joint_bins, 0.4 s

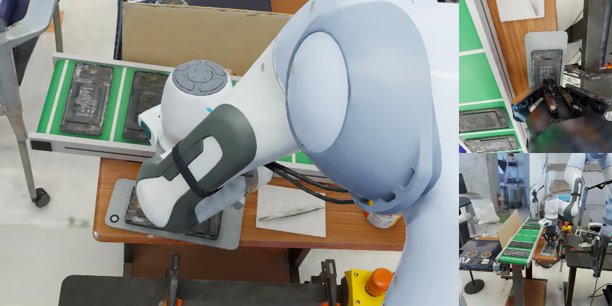R joints -7 27 17 -139 -24 163 -45, 459 117 25, -1 1 -100, -97 25 1, 12. Camera 1 200 893, 54 -18 -82, -9 -98 15

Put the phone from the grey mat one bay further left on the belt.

130 131 125 130 123 131 126 204
